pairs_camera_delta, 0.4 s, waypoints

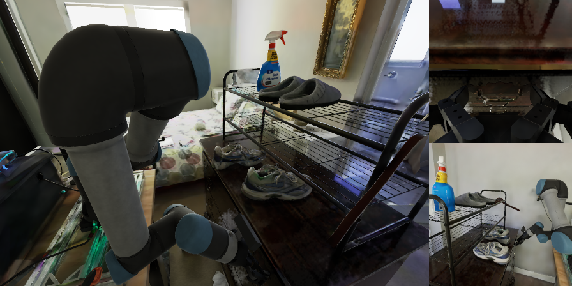R 132 357 530, 65 56 52, 32 41 -85, 85. Camera 474, -3 -90 -44

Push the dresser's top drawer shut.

position x=+8 y=-3 z=+1 rotation rx=-0.6 ry=-0.4 rz=+0.3 grip=+1
